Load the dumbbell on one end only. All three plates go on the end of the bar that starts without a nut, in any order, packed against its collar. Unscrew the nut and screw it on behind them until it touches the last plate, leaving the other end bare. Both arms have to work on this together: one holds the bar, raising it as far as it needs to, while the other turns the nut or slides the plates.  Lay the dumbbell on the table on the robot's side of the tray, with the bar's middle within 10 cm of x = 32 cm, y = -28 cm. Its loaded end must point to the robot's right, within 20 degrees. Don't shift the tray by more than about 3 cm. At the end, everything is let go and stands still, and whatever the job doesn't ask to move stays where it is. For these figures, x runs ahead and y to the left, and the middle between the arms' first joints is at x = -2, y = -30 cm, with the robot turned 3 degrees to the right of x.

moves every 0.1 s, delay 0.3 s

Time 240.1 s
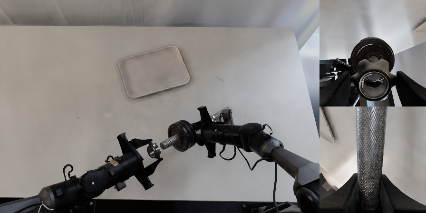C566 R522707323433568529522557421024 L495690301566554553449481584055

R501496505499503502490 L508498505478486485490
R500496505499503502490 L510500505473482482490
R500496505499503502490 L510504504473481483490
R501496505499503502490 L509507503481487490490
R500496505499503502490 L508507504489493495490
R500496505499503502490 L508506504494497499490
R501496505499503502490 L507505504496499500490
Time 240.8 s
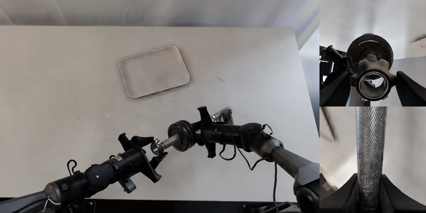C566 R522707323433568529522557421024 L499690304564557552431513571055

R501496505499503502490 L506504503
R500496505499503502490 L505504502498500501490
R500496505499503502490 L505503502
R500496505499503502490 L504503501
R499495504499503502490 L502502501511511510490
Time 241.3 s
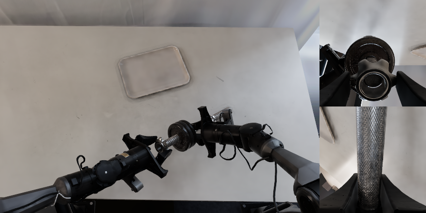C566 R522707323433568530522557421024 L501692305563559551429516569055

R499495504499503502490 L502501500524522519490
R499495504499503502490 L501501500539530529490
R498494503499503502490 L501500500547532535490
R498494503499502502490 L501500500551532538490
R498494503499502503490 L500500501552532539490
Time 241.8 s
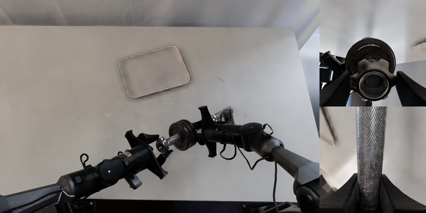C566 R523708324434569530522557421024 L502693306562559552441491580055

R497494503499502503490 L500499501552531539490
R497494503499502503490 L500499501553532539490
R497494503499502503490 L500499501553532539490
R497494503499502503490 L500499501553532539490
R497494502499502503490 L500499501554531539490
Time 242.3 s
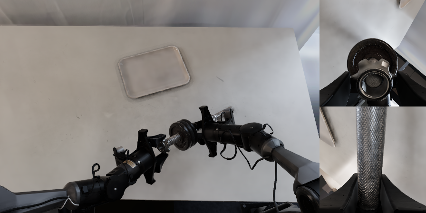C566 R523708324434569531522556420024 L502693306560551562494426567055

R497494503499502503490 L500499500554531539490
R497494502499502503490 L501498500554532539490
R497493502499502503490 L500498500554531539490
R497493502499502503490 L501498500555532539490
R496493502499502503490 L501498500555532538490
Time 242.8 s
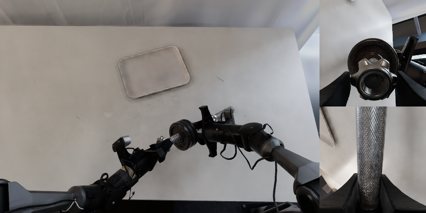C566 R523708324434569531522556421024 L502693307568537564558420485055

R496493502499502503490 L501498499554532538490
R496493502499502503490 L502497498554532537490
R496493502499502503490 L501498498554532537490
R496493502499501503490 L501497497554532537490
R496493502499501503490 L501498497553532537490
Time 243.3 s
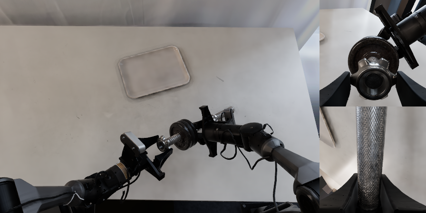C566 R524708324435569531522556420024 L502693307578533554559492420055

R496493502499502503490 L501498498553532537490
R496493502499502503490 L501497499553532537490
R496493502499502503490 L501497499553532537490
R496493502499502503490 L501497498553532537490
R496493503499502504490 L500497498553532537490
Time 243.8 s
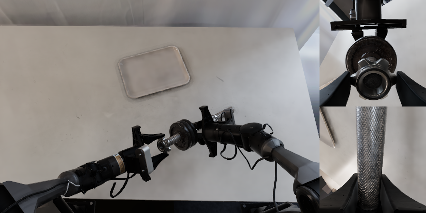C566 R524708324435569531522556420024 L502693307582540541502569428055

R496492503499502504490 L500497499553532536490
R496492503499502503490 L500498499553531536490
R497493503499502503490 L500498499552531536490
R497493503499502503490 L500498500552531537490
R497492504499503504490 L499498501551532536490
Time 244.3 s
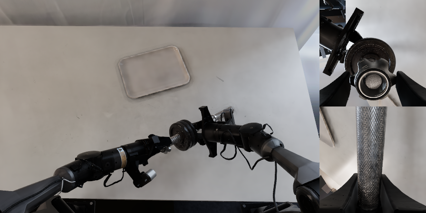C566 R523708324434569530523556421024 L503693306575554537441581503055

R497493504499503504490 L499498501550533536490
R497493503499502503490 L499498501548536535490
R497492503499503503490 L498498501547539533490
R497492503499503503490 L498498501532527522490
R497493503499503503490 L499498501517515512490
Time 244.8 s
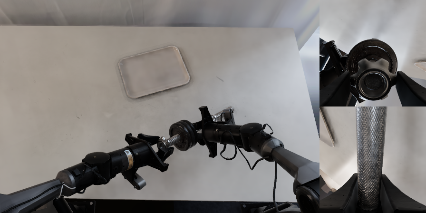C566 R523708324434569530523556421024 L503694306566561544435518573055

R497493504499503503490 L499498501506504504490
R497492504499503503490 L499497501
R497492504499503503490 L499497501
R497493504499503504490 L499498501
R497492504499503504490 L499498501
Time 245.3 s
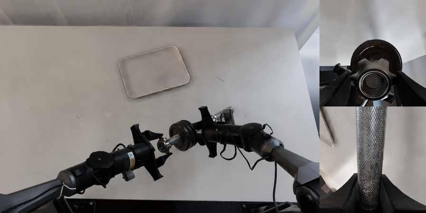C566 R523708324434569530523556421024 L503694306566562543456485588055

R497492504499503503490 L499498501
R497493503499503503490 L499498501
R498493504499503503490
R498493503499502503490
R498494503499502503490
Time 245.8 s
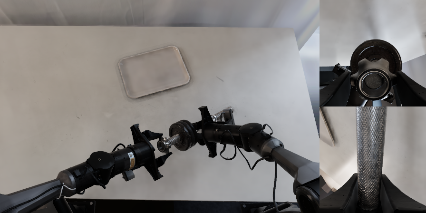C566 R523708324434569530523556421024 L503694306565562544455485588055

R498494503499502502490
R498495503
R498495503499502502490
R499495503
R499495503
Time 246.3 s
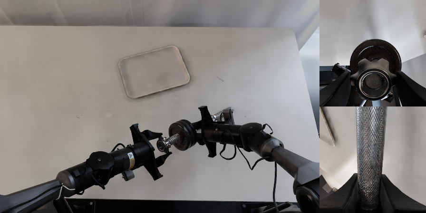C566 R523708324434569530522556420024 L502693306565562544454485588055

R499495503
R499495503
R499495502
R499495502
R499495503
R499495503 L500501499500501500531
R499495503 L501501499500501500531
R498495502 L500501500500500500522
R498495502 L498502501
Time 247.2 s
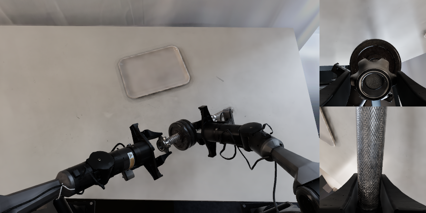C566 R523708324434569530522556420024 L502693306565561544455485588063

R499495502 L498502501
R499495503 L498502501
R499495503 L498502501
R499495503 L498502500484486490500
R499495503 L499502500469473480500
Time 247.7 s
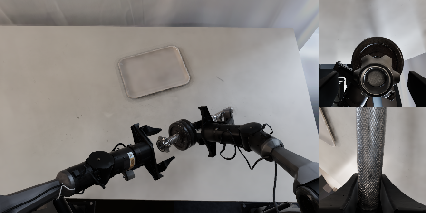C566 R523708324434569530522556420025 L503692306566561544455486588084

R499495503 L499502500456463471500
R499495502 L498503499452459468500
R499495502 L499503498450459467500
R499495502 L499503498450459467500
R499495503 L500501498449459466500
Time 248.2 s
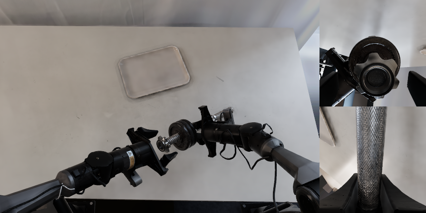C566 R523708324434569530522556420025 L503692307566561544430529565084

R499495502 L500501498449460466500
R499495502 L500501498449460465500
R498495502 L501501497449460465500
R499495502 L501501498449460465500
R499495503 L501501499449460465500
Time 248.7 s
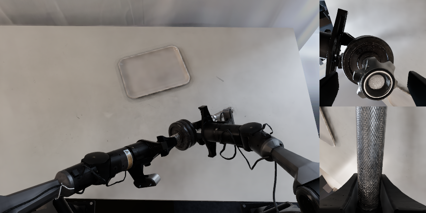C566 R523708324434569530522556420025 L503692307567561542439578485084

R499495503 L501500499449461464500
R499495503 L501500498448461464500
R499495502 L502501498448462464500
R499495502 L502501498448462464500
R499495503 L502501498449463463500
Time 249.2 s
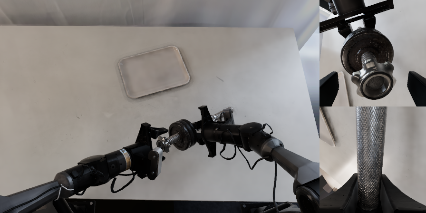C566 R523708324434569530522556420025 L502692307570558542504556417084

R499495503 L502501498448463463500
R499495502 L502501498448463463500
R498495502 L502501498448463463500
R499495502 L502501499449464463500
R499495503 L502502500449464463500
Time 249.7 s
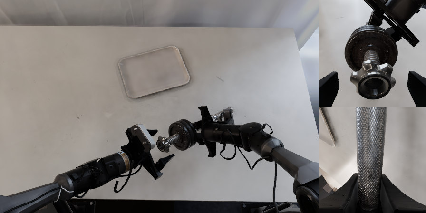C566 R523708324434569530522556420025 L502693307573553543561478424084

R499495503 L502502500449465462500
R499495503 L502501500449465462500
R499495503 L501501500450465462500
R499495502 L501501500450465462500
R499495502 L500502501458470468500
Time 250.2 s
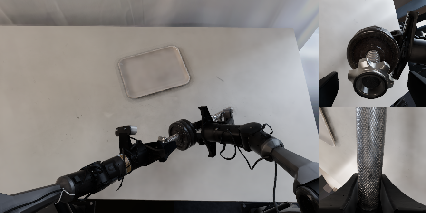C566 R523708324434569530522556420025 L502693307574548547555416498084

R499495503 L500502501466476473500
R499495503 L500502501481486484500
R499495502 L500502501491493492500
R499495502 L500502500498498497500
R498495502 L500502500
